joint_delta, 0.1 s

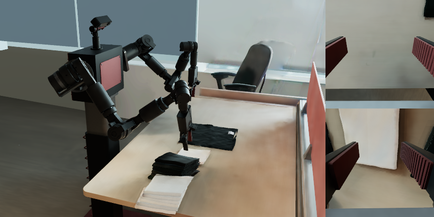R joints -52 81 110 -89 36 120 26, 523 -165 107, 2 35 -94, -4 -94 -35, 58. L joints 51 72 -96 -112 -49 143 -50, 365 463 131, -3 -2 -100, 2 -100 2, 86. Camera 936 -1677 868, -32 88 -34, 94 34 0

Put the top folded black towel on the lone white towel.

R503438578415561597530501
